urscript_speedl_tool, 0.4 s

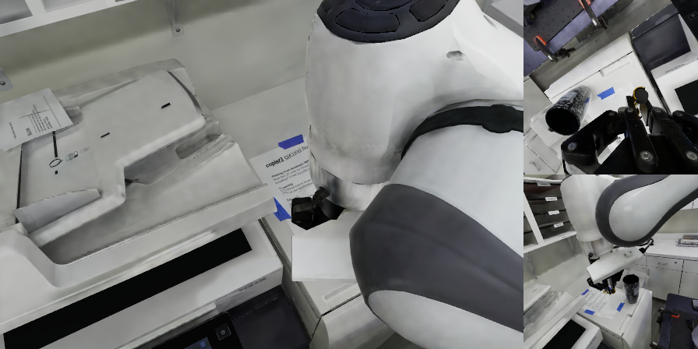R 108 457 219, 13 99 7, -99 12 7, 14. Camera 692, 0 82 57, 100 0 0

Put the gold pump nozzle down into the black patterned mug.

speedl(in_tool([-0.074, -0.176, -0.120, -0.11, 0.58, -0.05]), a=5)
rq_move(255)
